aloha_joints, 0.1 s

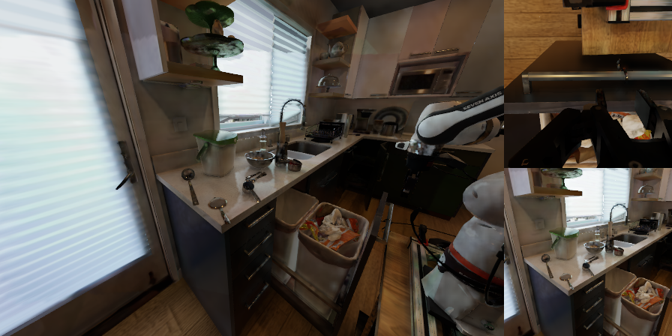R joints -33 -41 -33 -168 -23 129 -44, 148 -264 46, 1 3 -100, 3 100 3, 35. Camera 234 582 377, 62 -69 -37, -74 -67 1
[-0.583, -0.711, -0.578, -2.923, -0.407, 2.243, -0.762, 0.40]

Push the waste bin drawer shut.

[-0.610, -0.535, -0.711, -2.894, -0.488, 2.409, -0.867, 0.41]
